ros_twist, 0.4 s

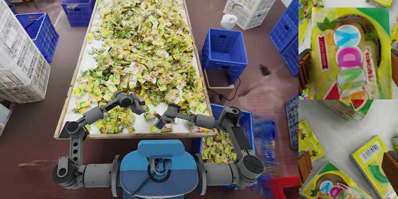R 428 -51 91, 43 12 -89, 71 -66 25, 56. L 496 75 147, 17 -48 -86, -95 -30 -2, 55. Camera -123 40 1238, 54 -1 -84, -1 -100 0

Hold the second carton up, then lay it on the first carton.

right_twist: {linear: {x: 0.078, y: -0.139, z: -0.035}, angular: {x: 0.11, y: 0.46, z: 1.14}}
right_gripper: {position: 0.055}
left_twist: {linear: {x: 0.023, y: -0.158, z: -0.133}, angular: {x: -0.01, y: 0.03, z: 0.10}}
left_gripper: {position: 0.053}
